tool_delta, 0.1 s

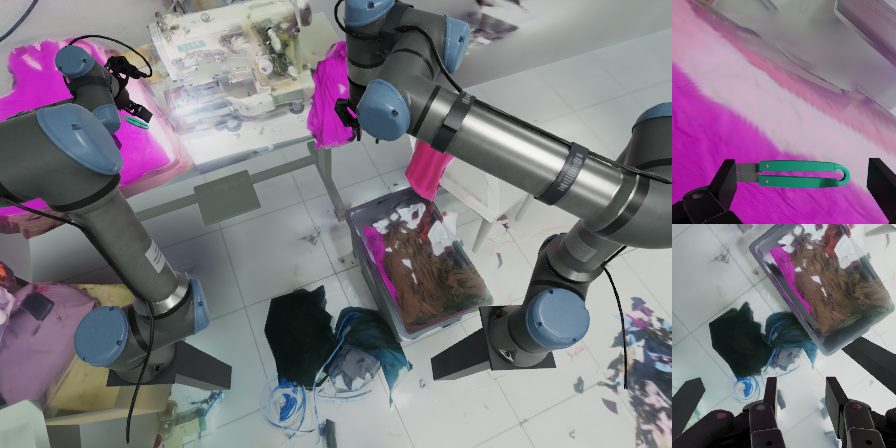R 76 690 553, 8 100 -2, 97 -9 -22, 35. L -600 936 828, -4 94 34, 91 17 -37, 86. Camera 1049, 1 90 44, 100 -1 0

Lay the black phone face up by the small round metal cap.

R500500500500500500499 L506496485500500500501
